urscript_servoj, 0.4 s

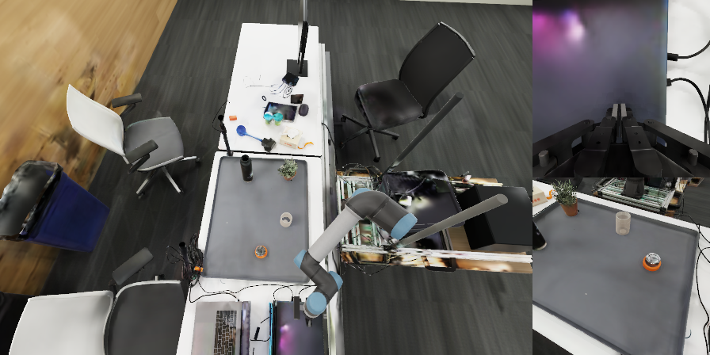R joints -131 -63 94 -128 -83 49, 314 605 111, 0 18 -98, 0 -98 -18, 1. Camera 519 569 1502, 3 -45 -89, -100 -7 0
servoj([-2.2914, -1.1004, 1.6390, -2.2424, -1.4544, 0.8583])
rq_move(252)

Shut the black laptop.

servoj([-2.2863, -1.0767, 1.6711, -2.2986, -1.4576, 0.8635])
rq_move(254)
